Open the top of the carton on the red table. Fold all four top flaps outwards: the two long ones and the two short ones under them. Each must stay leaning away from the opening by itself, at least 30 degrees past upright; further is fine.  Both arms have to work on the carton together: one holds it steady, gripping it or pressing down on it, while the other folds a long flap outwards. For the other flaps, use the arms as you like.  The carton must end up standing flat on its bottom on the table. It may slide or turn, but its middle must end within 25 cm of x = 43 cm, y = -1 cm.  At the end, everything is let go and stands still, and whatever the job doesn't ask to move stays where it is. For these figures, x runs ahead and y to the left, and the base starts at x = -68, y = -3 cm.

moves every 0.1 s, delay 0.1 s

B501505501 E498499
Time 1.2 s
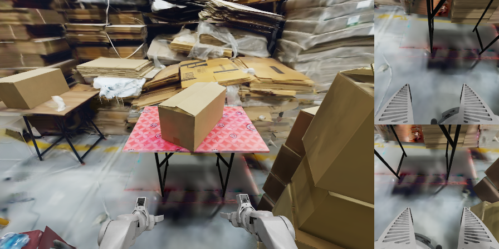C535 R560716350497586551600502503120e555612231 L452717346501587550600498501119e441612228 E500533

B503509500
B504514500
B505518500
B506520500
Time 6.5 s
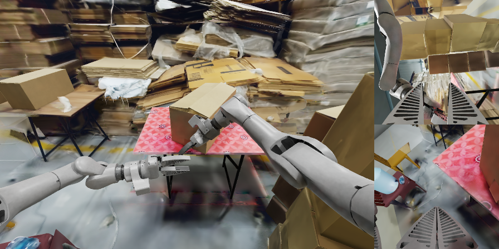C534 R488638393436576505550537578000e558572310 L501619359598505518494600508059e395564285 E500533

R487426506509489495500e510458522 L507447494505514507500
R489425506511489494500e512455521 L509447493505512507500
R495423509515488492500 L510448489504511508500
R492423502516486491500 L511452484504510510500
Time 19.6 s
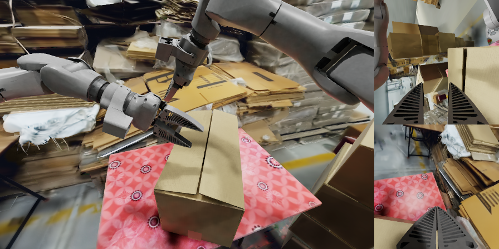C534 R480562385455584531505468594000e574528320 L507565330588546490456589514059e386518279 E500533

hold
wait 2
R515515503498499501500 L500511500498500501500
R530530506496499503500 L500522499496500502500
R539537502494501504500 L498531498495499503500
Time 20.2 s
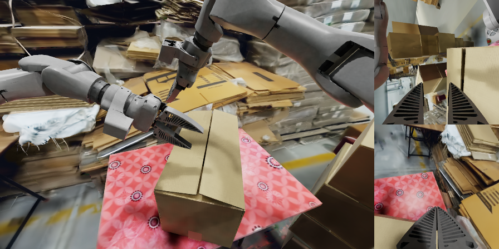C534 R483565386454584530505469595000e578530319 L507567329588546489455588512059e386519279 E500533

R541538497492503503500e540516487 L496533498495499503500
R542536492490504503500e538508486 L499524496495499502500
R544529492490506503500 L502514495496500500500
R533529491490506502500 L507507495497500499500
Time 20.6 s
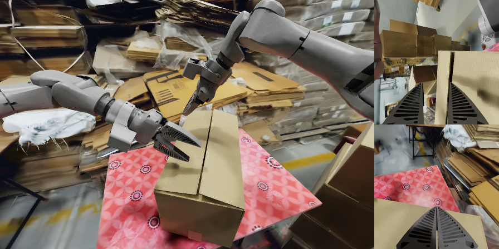C534 R500579384451585521510481598000e592537315 L506578328586549487452587506059e386522281 E500533

R522530491490505502500 L509506496498500498500
R511526494492504502500 L508508497498500499500
R504522498495503502500e506503496 L506512498
R499520500496503502500e504501498 L505514498499500501500
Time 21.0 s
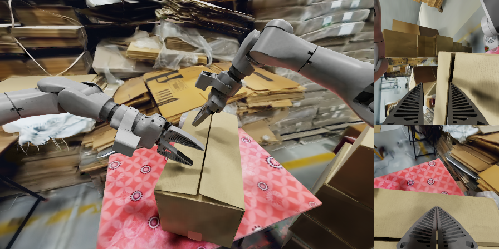C534 R507592380450586513517495598000e597542311 L508582328587547486453588504059e387524282 E500533

R500516505498503501500 L504514498498500501500
R499510503 L503509498
R498505499 L501504500
R499501500
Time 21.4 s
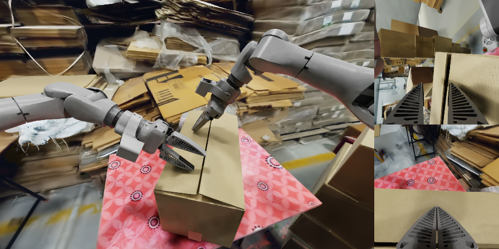C534 R507596381450585513520497598000e598543311 L509585327586548485452588502059e387525283 E500533

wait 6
R500502500
hold
hold
hold
R500505500
R500506500
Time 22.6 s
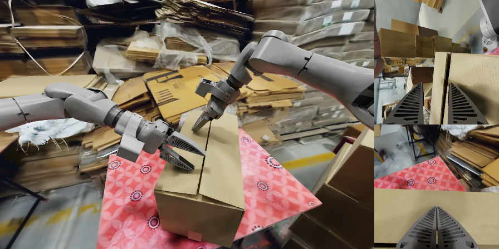C534 R507596381450585513520497598000e598543311 L509585327587548485452588502059e387525283 E500533

R500504500
hold
R500503500
R500504500
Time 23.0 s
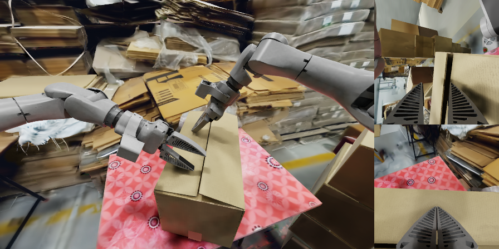C534 R507598381450585513520497598000e598544311 L509585327587548485452588502059e387525283 E500533

R500503500
R500502500
R500502501
hold
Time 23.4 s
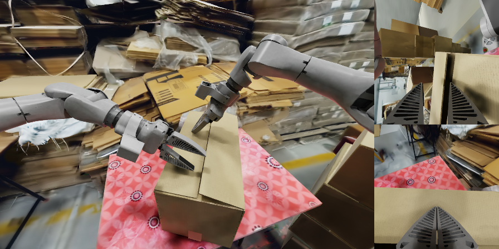C534 R507598381449585513520497598000e598545310 L509585327587548485452588502059e387525283 E500533

R501502501
R501502501
R501502501
R501502501
R501502501
R501503501
R501502501 L500501500
R501502501 L500502500
R501502501 L500503500
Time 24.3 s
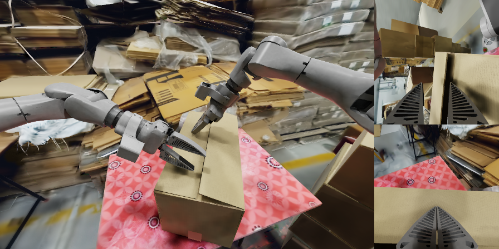C534 R506599381449585513519497598000e598545310 L509586327587548485452588502059e387525283 E500533

R501502501 L500503500
R501502501 L501502501
R501502501 L501502501
R501501501 L500502501
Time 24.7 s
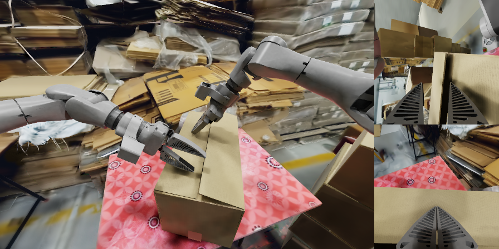C534 R506599381449585513519497598000e598545310 L509587327587548485452588502059e387525283 E500533

R501501501 L500502501
R501501501 L500502501
L500502500
L500502500
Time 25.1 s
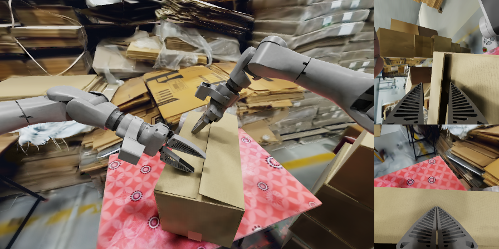C534 R506599381449585513519497598000e598545310 L509588327587548485452588502059e387526283 E500533

hold
L500501500
L500502501
L500502501
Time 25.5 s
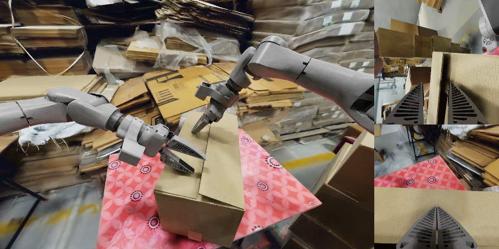C534 R506599381449585513519497598000e598545310 L509589327587548485452588502059e387526283 E500533

L500502500
R501500501 L500502500
hold
L500501501
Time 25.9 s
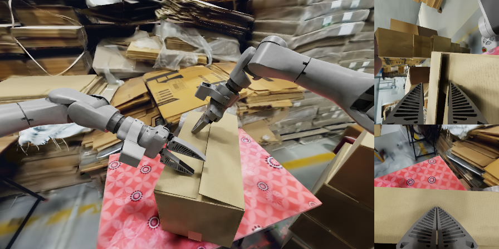C534 R506599381449585513519497598000e598545310 L509590327587548485452588502059e387527283 E500533

L500502501
L500502500
L500502500
L500502500
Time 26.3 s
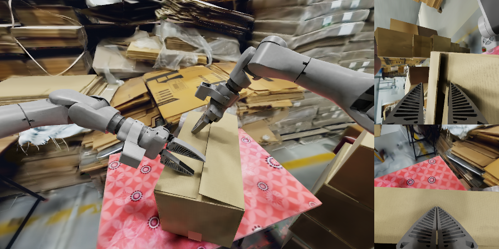C534 R506599381449585513519497598000e598545310 L509591327587548485452588502059e387527284 E500533

hold
L501501500
L501502501
L500502501
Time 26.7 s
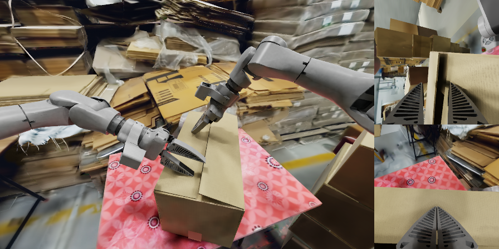C534 R506599381449585513519497598000e598545310 L509592327586548485452588502059e388528284 E500533

L500501501
L500502500
L500500500
hold
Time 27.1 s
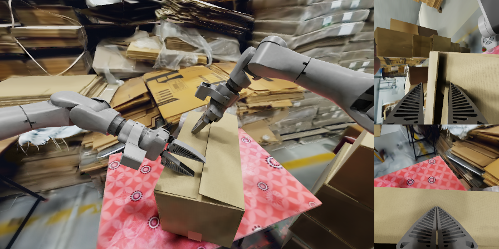C534 R506599381449585513519497598000e598545310 L509592327587548485452588502059e388528284 E500533

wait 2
L501498500
L503496499
L511496497
L517498495
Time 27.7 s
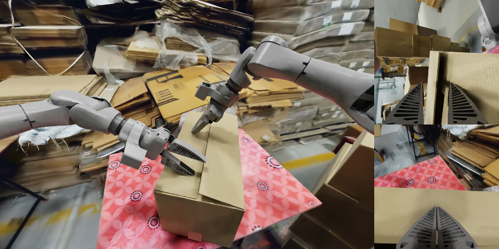C534 R506599381449585513519497598000e598545310 L510591327586548486452587502059e388528284 E500533

L520498494
L520498494
L520498494
L521498494
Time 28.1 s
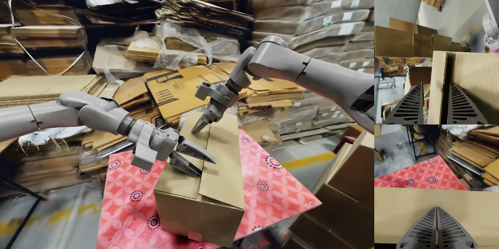C534 R506599381449585513519497598000e598545310 L517591326586548486451587502059e389528286 E500533

L519480495498502496500
L516462495497504493500
L521456494498504493500
L529455492499503494500
